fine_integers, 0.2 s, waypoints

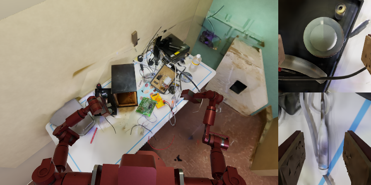R 627 -347 69, 35 37 -86, -29 -84 -47, 29. L 489 263 80, 17 -14 -97, -87 -49 -8, 64. Camera 43 -8 1198, 48 2 -88, 4 -100 0
62744,-34726,6936,-26213,5073,-3857,2893,48934,26311,7971,26534,-15718,3426,6395

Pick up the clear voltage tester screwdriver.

62414,-32878,3937,-26224,5029,-3819,2754,48636,26635,11707,26566,-15704,3496,6211
